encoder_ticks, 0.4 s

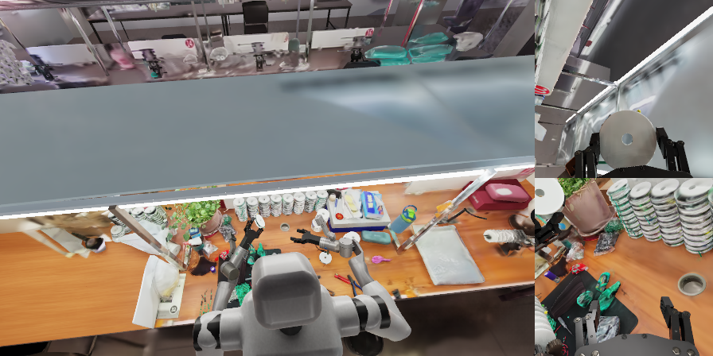R joints -8 35 -8 -102 40 29 39, 416 -116 170, 50 81 -32, 69 -59 -42, 71. L joints 13 12 8 -101 -133 33 -4, 452 75 274, 77 -57 30, 9 56 82, 67. Camera -80 50 1267, 63 -4 -77, -9 -100 -3
1957,2451,1958,884,2504,2381,2487,71,2194,2182,2139,894,537,2426,2007,67

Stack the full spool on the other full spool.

2177,2327,1807,945,2671,2427,2462,72,2194,2182,2139,894,537,2426,2007,54
